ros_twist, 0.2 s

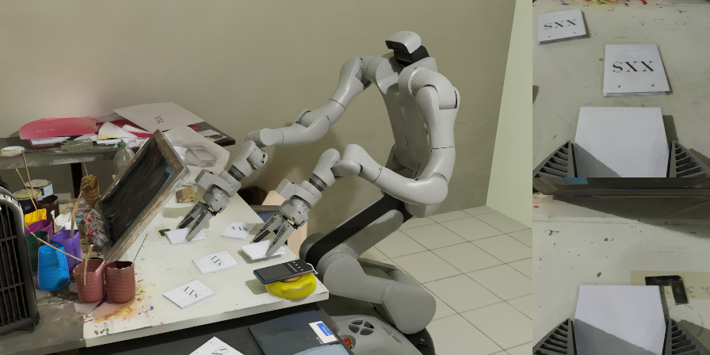R 633 -3 20, 70 2 -71, 2 -100 0, 84. L 441 213 35, 72 6 -69, 8 -100 0, 84. Base. Camera 972 1638 812, -33 -88 -34, -94 35 0

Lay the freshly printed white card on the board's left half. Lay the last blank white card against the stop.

right_twist: {linear: {x: 0.015, y: -0.036, z: -0.012}, angular: {x: -0.03, y: -0.02, z: -0.03}}
right_gripper: {position: 0.101}
left_twist: {linear: {x: 0.017, y: -0.003, z: -0.060}, angular: {x: -0.02, y: 0.14, z: -0.04}}
left_gripper: {position: 0.080}
cmd_vel: {linear: {x: 0.000, y: 0.000}, angular: {z: 0.00}}
